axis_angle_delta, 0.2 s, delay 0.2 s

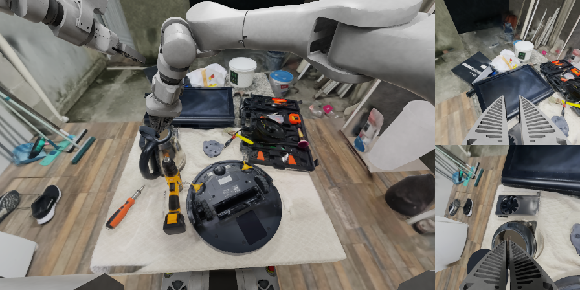R 509 232 202, 14 38 -91, 27 -90 -34, 3. L 670 290 386, 66 -34 -68, -46 -89 0, 27. Base. Head 0 50. Camera 46 25 650, 65 -1 -76, -1 -100 1

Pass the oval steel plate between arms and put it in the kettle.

right position: 0.3 1.1 -2.6; rotation: -0.43 0.11 0.90 0.1; gripper: 0.0
left rotation: -0.52 0.17 -0.84 0.1; gripper: 2.8
base: 0.0 0.0 0.0
